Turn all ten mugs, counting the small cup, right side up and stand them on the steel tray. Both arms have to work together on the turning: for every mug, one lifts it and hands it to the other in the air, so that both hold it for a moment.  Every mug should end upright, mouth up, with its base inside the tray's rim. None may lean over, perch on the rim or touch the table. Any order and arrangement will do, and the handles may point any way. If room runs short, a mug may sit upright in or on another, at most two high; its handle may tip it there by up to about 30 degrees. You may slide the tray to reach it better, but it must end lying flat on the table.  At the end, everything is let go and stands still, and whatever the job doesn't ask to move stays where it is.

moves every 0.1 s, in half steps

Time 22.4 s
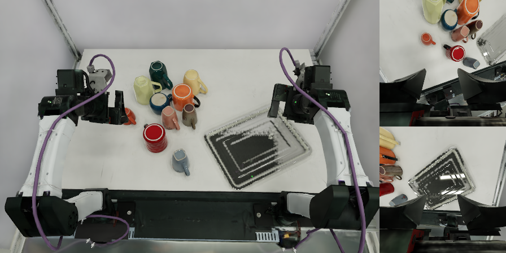C561 R578687365493584554598516488091 L440684365533578554594479474091

L514488524506500503500
L530476547513500506500
L532472551515498505500
L542456568524498505500
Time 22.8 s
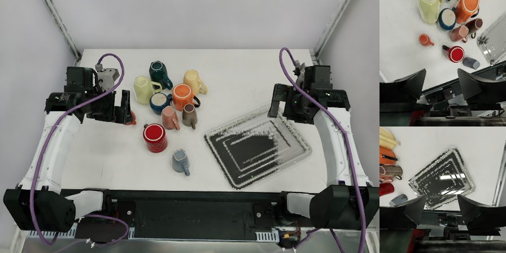C561 R578687365493584554598516488091 L444686367531579552594481472091

L546442578531498505500
L558434587534500506500
L545442573530500503500
L545442573527498503500
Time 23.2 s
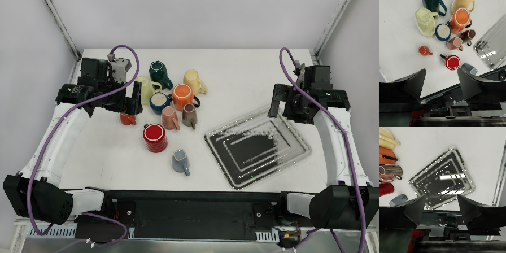C561 R578687365493584554598516488091 L452682375531576557594487467091

L550442573527498503500
L563436576530502503500
L557442569529502502500
L546446559526502501500
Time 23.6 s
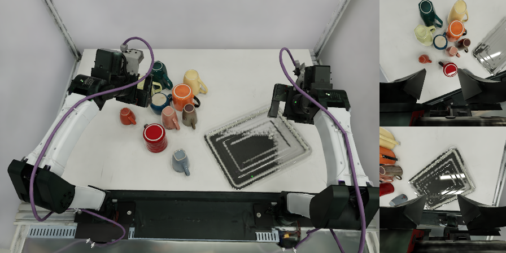C561 R578687365493584554598516488091 L460678382530573561592493463091

L538448552523500500500
L539450547522502498500
L537454543521502500500
L531458537518502499500
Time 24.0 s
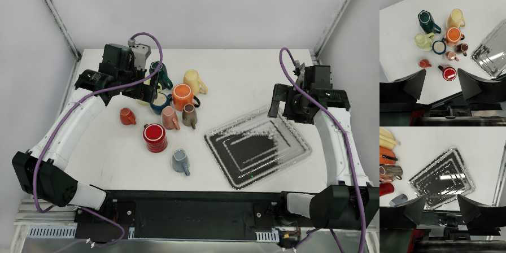C561 R578687365493584554598516488091 L464676385530572563592496460091

L528458537518502499500
L526460533518502499500
L525460531518502499500
L525460531518502499500
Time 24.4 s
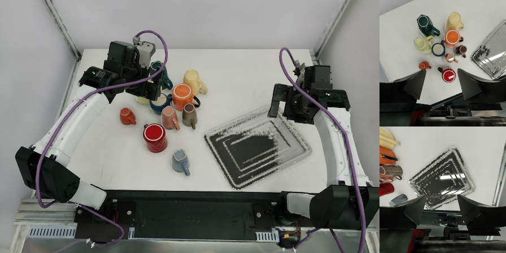C561 R578687365493584554598516488091 L467675387530571563591498459091

L524460532518502499500
L519462528517502497500
L515462526517502497500
L511464523516502495500
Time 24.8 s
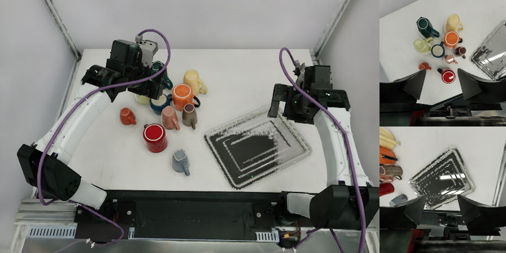C561 R578687365493584554598516488091 L468675388530571564591499459091

L511464523516500495500
L511464523516500495500
L511464523516500495500
L510468522514502496500
L507478517511502498500
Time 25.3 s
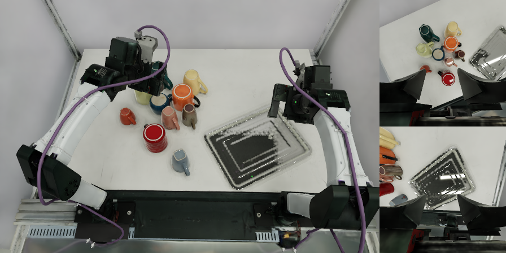C561 R578687365493584554598516488091 L469671390532567568591499458091

L504490507
L501500502
hold
L499504498
L499504498
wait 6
L486524515489496502500
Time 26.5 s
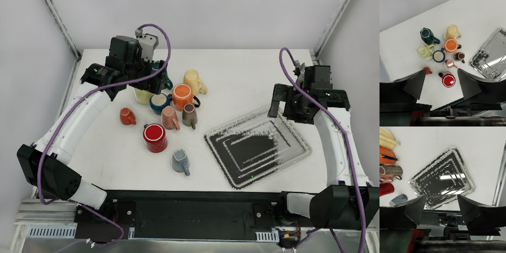C561 R578687365493584554598516488091 L470670391532565569591500458091

L474544534481492504500
L473544532481492504500
L465552535480488505500
L463552531480488505500
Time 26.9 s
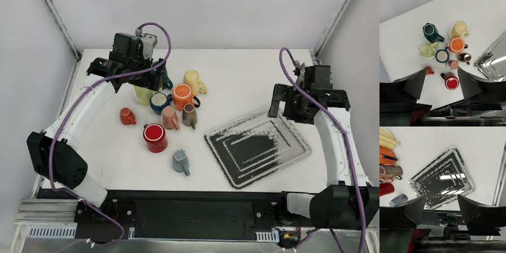C561 R578687365493584554598516488091 L466677398526571565593500463091

L459552540480486505500
L462546534481488504500
L456552533479486503500
L455550531480486505500
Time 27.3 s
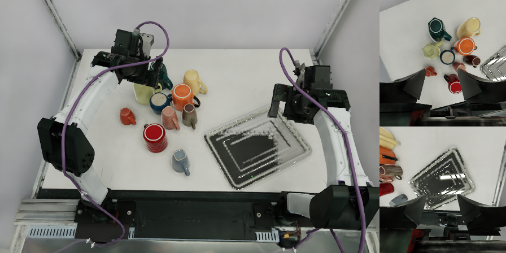C561 R578687365493584554598516488091 L461685405519577561595501469091

L452550537480484505500
L455548531480484505500
L466548520483488503500
L473540513488490503500
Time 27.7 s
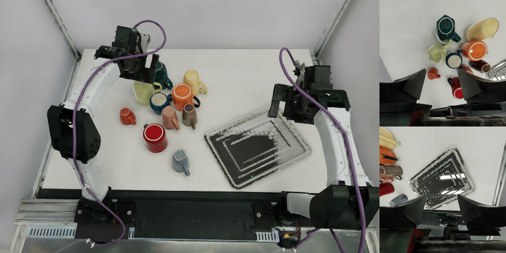C561 R578687365493584554598516488091 L456692412514581556597501474091

L478532510491492501500
L482528513493494500500
L483524515495494499500
L486518515497494499500
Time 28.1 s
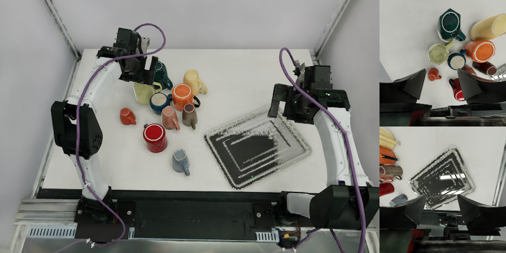C561 R578687365493584554598516488091 L455697413512584553597501476091

L488512514
L489508516499496498500
L487508517
L487510517499494498500
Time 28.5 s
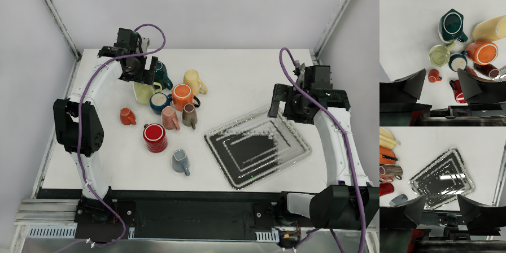C561 R578687365493584554598516488091 L454699415512584552597501477091

L488508512
L491502508
L492498507
L491496505
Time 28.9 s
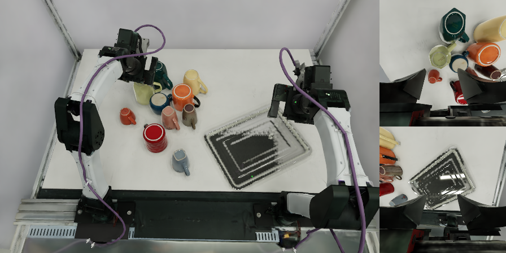C561 R578687365493584554598516488091 L454700415511585552597501477091

L491496505
L491496505
L493496504
L497498502
hold
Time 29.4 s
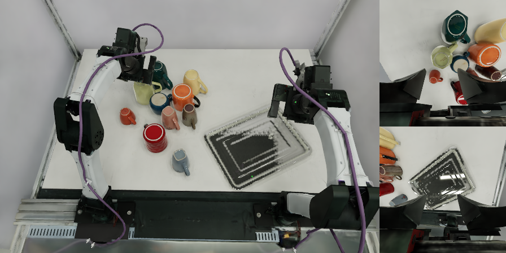C561 R578687365493584554598516488091 L453700416511584552598501478091

hold
hold
L500524507502492499500
L499546514502484499500
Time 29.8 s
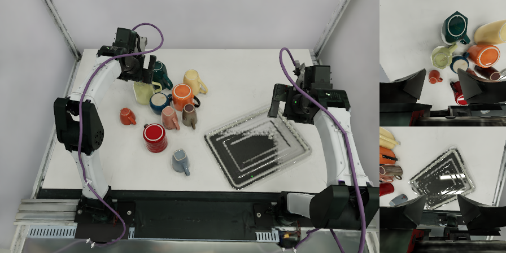C561 R578687365493584554598516488091 L453700417511584554598500480091

L499572519500488500500
L500596516496492500500
L499598514
L500588512
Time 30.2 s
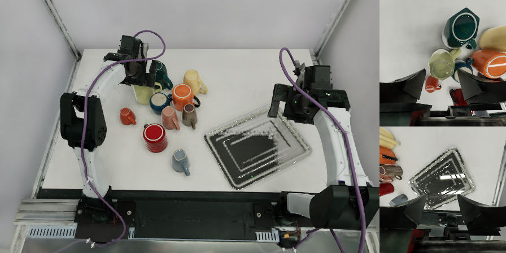C561 R578687365493584554598516488091 L453711420509584553599499484091

L502568511
L501556509
L498532501
L497516495
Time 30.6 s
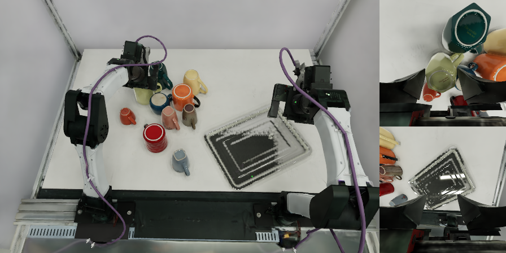C561 R578687365493584554598516488091 L454717422509583554599499484091

L496508489497500502460
L496508489497500502460
L497508488497502502460
L497508488497502502460
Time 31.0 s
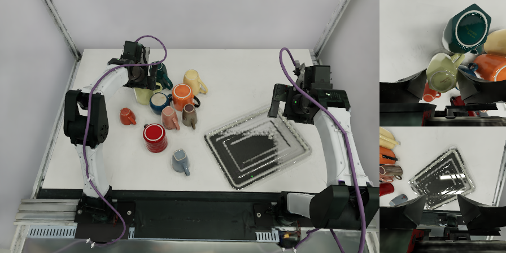C561 R578687365493584554598516488091 L454717422509583554599499484081

L497508488497502502460
R491496501503500510460 L496480481495502503490
R482494501507500517460 L495450480492502502490
R478492502509500520471 L495436475492502502490
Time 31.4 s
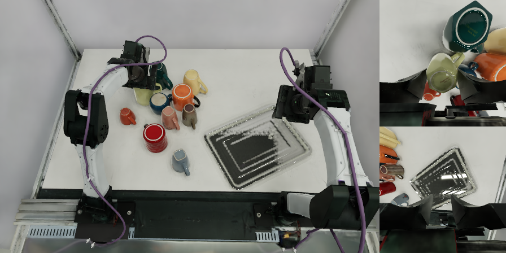C561 R576687365490584553598519489052 L453717421509585552599500485081

R472490500512498525500 L494406478492502502490
R470482504514498529500 L497388488497502502490
R469480507516498528500 L499382491498502501490
R467480508516496528500 L510384489500502496490
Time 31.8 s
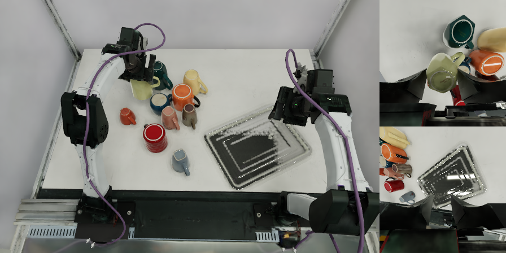C561 R573687364480581556595530491051 L453702420508586551599500485081

R467482508516496528500 L520400479495502491490
R469480507514496529500 L528410472492502486490
R475480508513498522500 L526430473492502486490
R470478508515496526500 L543434470499502475490
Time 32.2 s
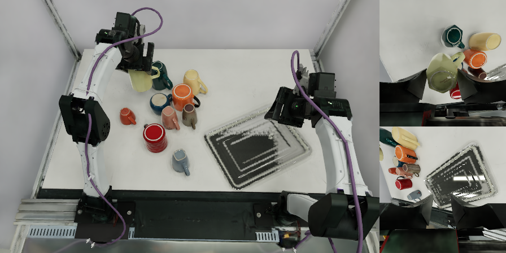C561 R569686364471576558591540493051 L454690420511586550599496486081

R466478506516496528500 L561434469506502466490
R468480505516496528500 L564436471509502464490
R465476504515494530500 L578424463512502458490
R464474505517494532500 L591406461519502449490
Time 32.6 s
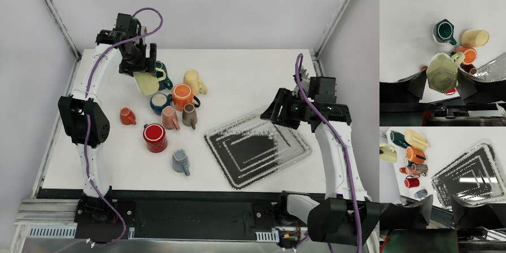C561 R565685363461570560586551496051 L461690415520586547598484488081

R466476506515494530500 L583402468520502451490
R465474504515494530500 L590402463520502447490
R464470505518492531500 L594408463519502445490
R468472505517494529500 L585422464515502450490
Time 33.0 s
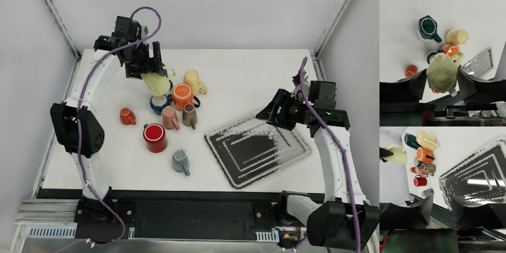C561 R560684362451563561579562499051 L470684409534580549594466491081

R467470503517492529500 L594422459513504446490
R467468503517492532500 L600418460515502443490
R470468504517492529500 L590420463515502447490
R470468501515492530500 L597420459513502444490
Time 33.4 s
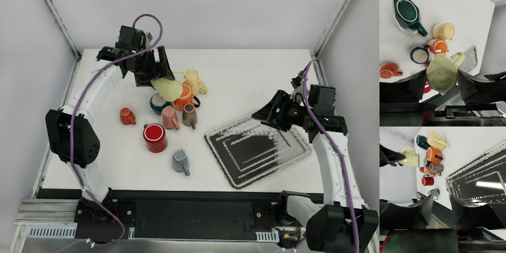C561 R556682362442554562570571504051 L480683402546574548586450494081

R467466499517490532500 L602414461514502441490
R471466498517490529500 L592420467514502445490
R470466497517490532500 L595422460512504442490
R467462496517488532500 L599420458512506437490
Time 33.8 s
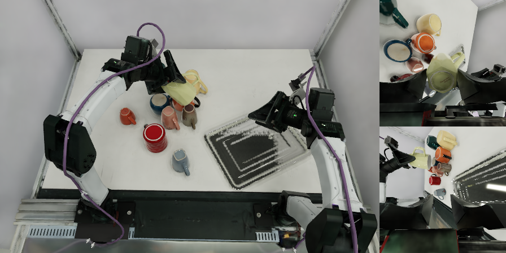C561 R552681361434543561560580508051 L491683396558566548576435499081

R472464496516490528500 L582422466513506444490
R470460492517488529500 L585420455510508438490
R468458489518484534500 L586416449510510434490
R473462490516486528500 L570416457513510444490
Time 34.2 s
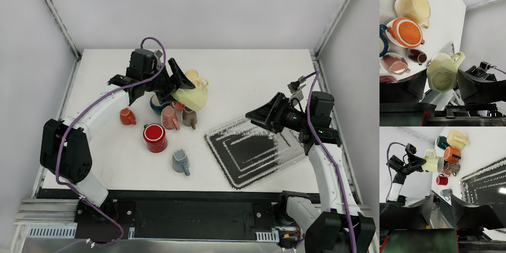C561 R549678360427532561548587512051 L500685390568557546562422504081

R472460488516484528500 L570414445509514441490
R470456485517482529500 L570410441511516436490
R467454480516480535500 L567416424507520429490
R467454475516478535500 L565418413504522428490
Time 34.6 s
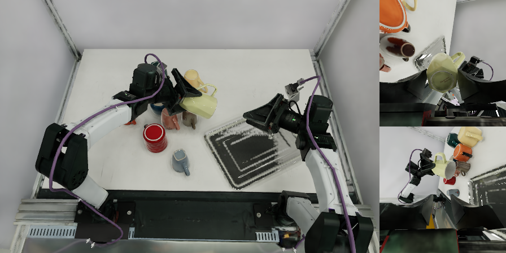C561 R545676358421519558534592516051 L507687381579545542545411510081

R474456480516482528500 L554410434508522439490
R480458482516482523500 L545402443510520443490
R483460482515484521500 L538398450514518445490
R483466482511484519500 L534408448515516450490
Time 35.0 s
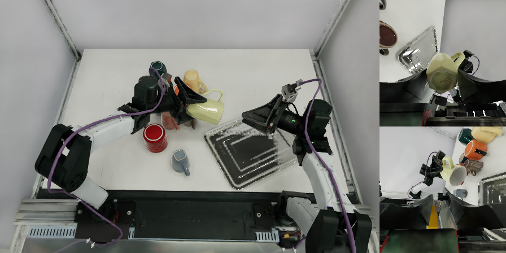C561 R543672357416507553522595521051 L512686375587531537528405514081

R484474484510486517500 L529420443511518456490
R487478487507488512500 L525418455514516461490
R492482491506492510500 L520420463515512466490
R495482491505494509500 L518428468514510469490
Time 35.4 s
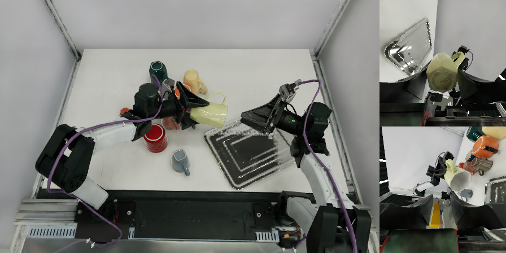C561 R542669355413501550515596523051 L514684370591523534518403516081

R496486493503496510500 L517438467512510472490
R496490493501498509500 L517446467508508474490
R497490495501498509500 L517448469508508474490
R497490495501498509500 L516452472506506475490
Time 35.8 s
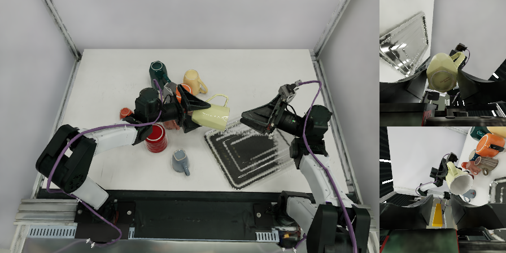C561 R541668355413498549510597523051 L516684367593519532513403519081

R497492495501498506500 L513452479510506478490
R498496497 L510452485512504481490
R498498497 L508454490513504483490
L508456490514504485490
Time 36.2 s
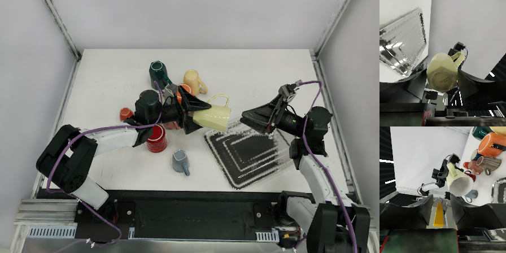C561 R541667354413496549508597522051 L517683366593516532510403520081

L507460491515504486490
L506462490513504487490
L506464490513504487490
L505468493511504491490
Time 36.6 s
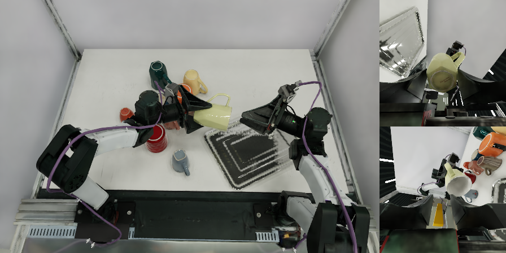C561 R541667354412496548508597523051 L517681366594513531507402518081

L501474495509502492490
L501482497506502494490
L501486497
L499492498
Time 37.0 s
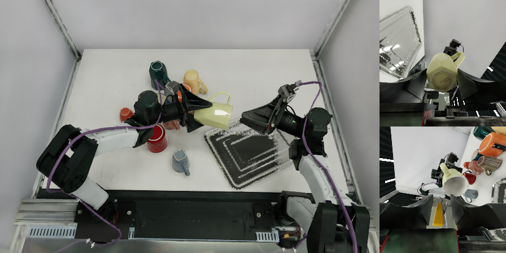C561 R541667354412495548508597524051 L518678365595509531504401515081

hold
hold
hold
hold
R493498511491500505500
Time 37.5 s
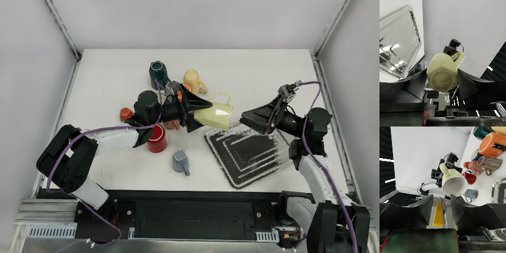C561 R541667354412496548508597523051 L518678365595509530504401514081

R483496522484500512500
R468494533474500515500
R460490542472504519500
R453486542484508512500
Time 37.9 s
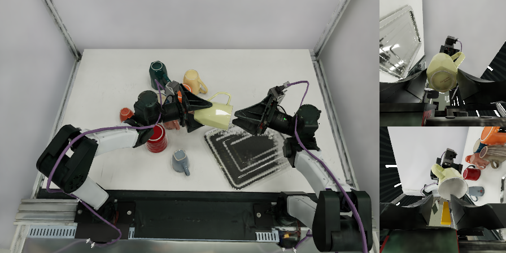C561 R535671356410498544501600508051 L518678365595509530504401514081

R448480542494510506500
R452470537506510503500
R457464534511510503500
R479472524508510502500
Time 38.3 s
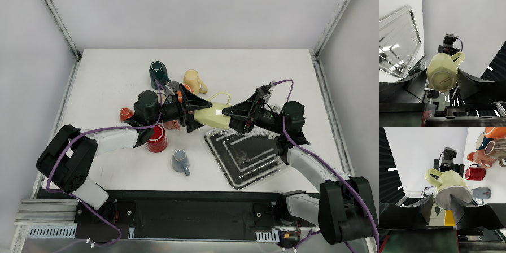C561 R526671358410499544500600503051 L518678365595508530504401514081

R495474515508508502500
R504470511510508501460
R506470510510506501460
R506470510510506501461
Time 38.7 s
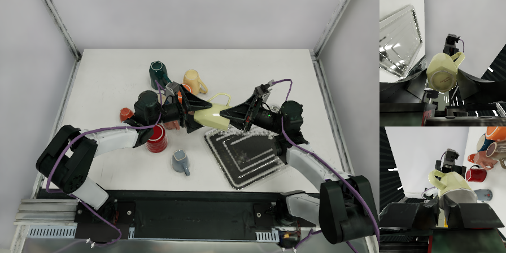C561 R526670359411498545500600504013 L518679365595510530506401516081

R505480509507504500487 L500492500
R505482509504504500492 L501490502506500499490
R503484510501504502494 L501490502511500498490
R502484508501504502494 L501490502511498498490
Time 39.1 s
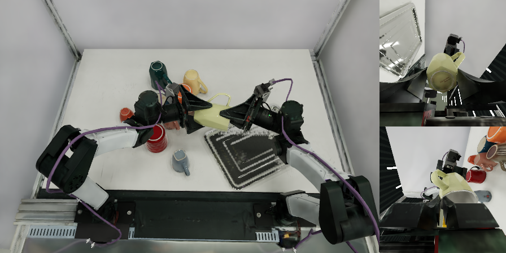C561 R526670359411497545500600508008 L518679365595511530505402519081

R502486508499504503494 L501490502511498498490
R501486506 L501492502509500499514
R503488505 L501494502509500499512
R503490505 L501494502509500499511
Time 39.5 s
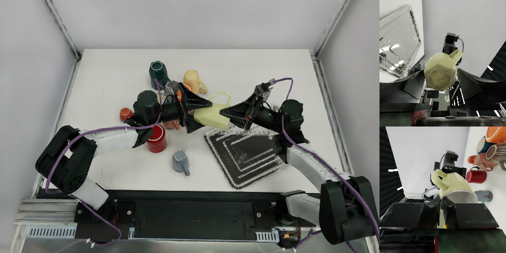C561 R526669360411498546500600504008 L517677365595508530504401513091

R502490499 L501504502
R500490496509498499494 L501508502492500502500
R500492496509496499494 L501510502489500502500
R500494496509496499494 L501510502489500502500
R501494495509496499494 L479512492489502504500
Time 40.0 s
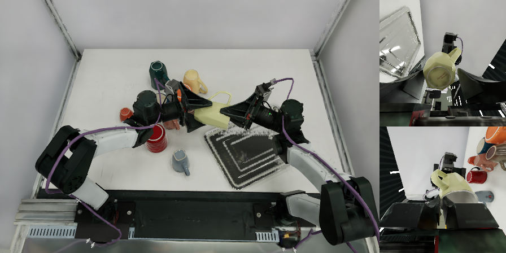C561 R526669361412498547499600503008 L517676365595507530504401510091

R502494496509496499494 L457514481489502504500
R505494497508496498494 L434514471489504504500
R506498499 L418520463490504506500
R523518519494502490494 L424532485487500517500
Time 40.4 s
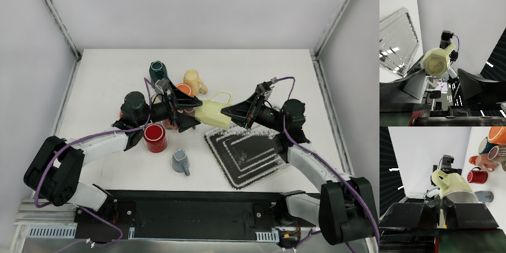C561 R527668360411497546499600506008 L508672362595504532502400508092

R539536535483504480494 L433544509485496530500
R543544542480506477494 L450556522482496536500
R546552547474512471494 L460576542478490545500
R544558544472514468494 L467592554477486551500
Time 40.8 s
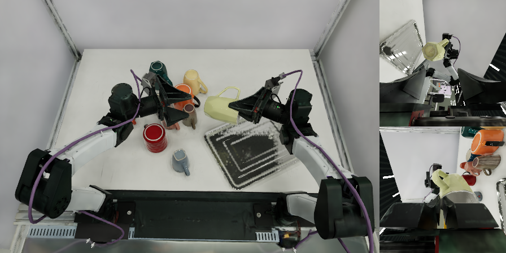C561 R534671367415509552510600499007 L501670368592512538511401505092

R533550529475512473494 L474594543476488546500
R539552526473512470494 L469600553478484553500
R544558520469512463494 L463606559478480557500
R550558522466512457494 L457602569480478565500
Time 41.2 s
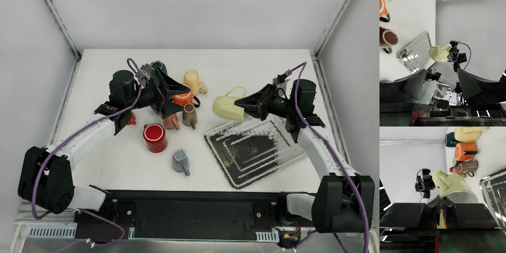C561 R539675372421524556522597488007 L498672375586525544525403506092

R554554517466512455494 L454600571482478568500
R552556509464510454494 L457604565481480571500
R550558503462508455494 L456608559482480573500
R549556504462508455494 L455612554480480572500
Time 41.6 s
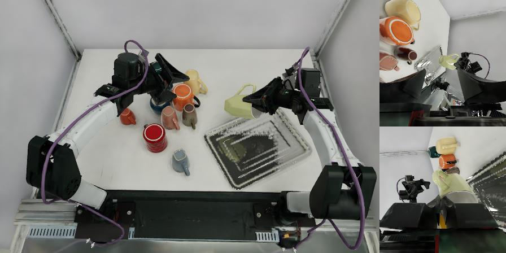C561 R548680378436550557543586473007 L494674390570544556549413507092

R549554504463506457494 L451610552481480571500
R549552504463506457494 L451608552481480571500
R550548506463506457494 L451606547481480571500
R552546506463506457494 L447602548481480571500
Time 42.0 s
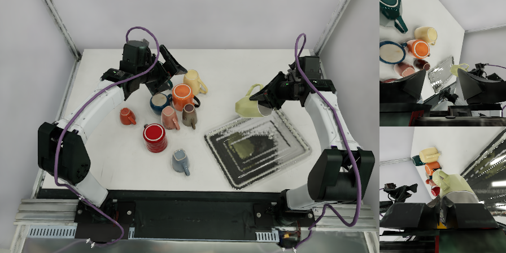C561 R556685383452570552558570459007 L490678402550558565569428512092

R551546505463506457494 L444600547480480572500
R552546502462506455494 L440598547480480572500
R552548497462506455494 L439596545480480572500
R554546496460508456494 L438596541478480573500
